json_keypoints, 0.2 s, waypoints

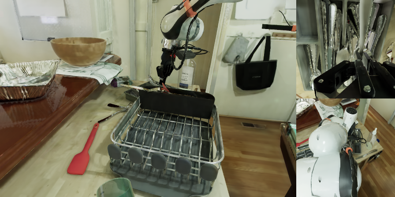R 666 -188 128, 13 9 -99, 22 97 12, 8. Camera 384 611 454, 37 -82 -45, -91 -42 3
{"arm": {"points": [649.9, -198.9, 246.2, 663.0, -201.7, 126.1, 669.1, -174.3, 129.5]}}

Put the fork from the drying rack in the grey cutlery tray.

{"arm": {"points": [650.7, -196.8, 222.6, 666.0, -193.6, 103.2, 670.3, -173.9, 106.0]}}
